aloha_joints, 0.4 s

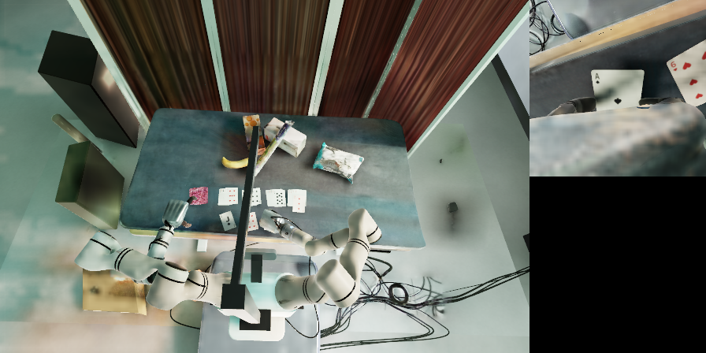R joints 51 -95 3 -99 -58 42 -88, 333 -49 23, 14 -7 -99, 35 94 -2, 52, tips -22 88 134, -32 131 144, -31 81 87, -46 85 74, -65 86 72. L joints -22 -67 17 -111 80 91 32, 324 295 161, 30 -44 -85, 90 -18 41, 100, tips 8 67 148, 18 157 145, 23 83 92, 38 90 76, 56 92 67. Camera -116 -47 1329, 47 3 -88, 3 -100 -2
[-0.384, -1.167, 0.296, -1.941, 1.400, 1.590, 0.553, 1.00, 0.008, 0.067, 0.148, 0.018, 0.157, 0.145, 0.023, 0.083, 0.092, 0.038, 0.090, 0.076, 0.056, 0.092, 0.067, 0.885, -1.660, 0.052, -1.719, -1.006, 0.735, -1.534, 0.52, -0.022, 0.088, 0.134, -0.032, 0.131, 0.144, -0.031, 0.081, 0.087, -0.046, 0.085, 0.074, -0.065, 0.086, 0.072]

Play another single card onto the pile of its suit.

[-0.384, -1.167, 0.296, -1.941, 1.400, 1.590, 0.553, 1.00, 0.008, 0.067, 0.148, 0.018, 0.157, 0.145, 0.023, 0.083, 0.092, 0.038, 0.090, 0.076, 0.056, 0.092, 0.067, 0.892, -1.648, 0.059, -1.733, -1.000, 0.742, -1.536, 0.43, -0.023, 0.087, 0.134, -0.032, 0.132, 0.144, -0.031, 0.081, 0.087, -0.046, 0.085, 0.074, -0.065, 0.086, 0.072]
